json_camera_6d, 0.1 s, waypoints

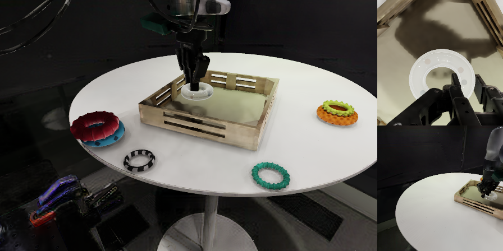R 7 -108 603, 2 85 52, -46 -46 76, 22. Camera 288, -2 -85 -52
{"arm": {"position": [0.007, -0.108, 0.603], "rotation": [-0.888, 0.252, -0.384, -0.459, -0.460, 0.760], "gripper": 0.022}}

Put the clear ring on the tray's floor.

{"arm": {"position": [0.009, -0.089, 0.614], "rotation": [-0.889, 0.248, -0.385, -0.458, -0.457, 0.763], "gripper": 0.000}}
